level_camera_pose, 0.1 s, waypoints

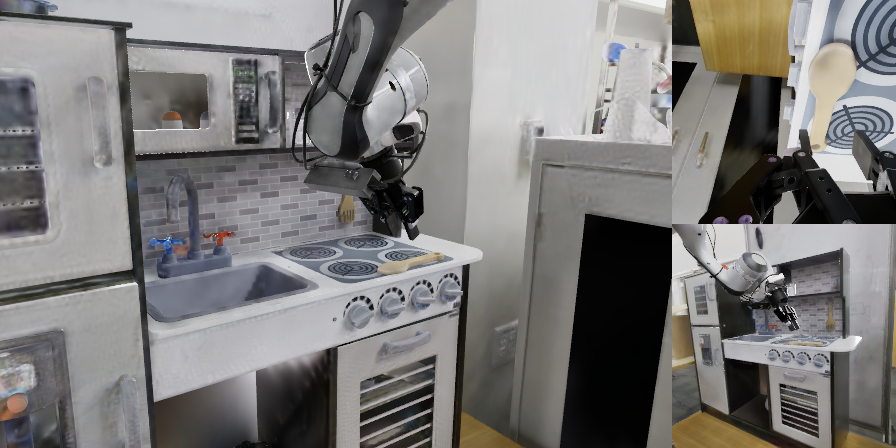R 115 203 900, 39 86 32, -65 1 76, 41. Camera 273, 0 21 98, 100 0 0
R529551475539586532435501576041

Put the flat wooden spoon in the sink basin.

R530552476538587532435501576042
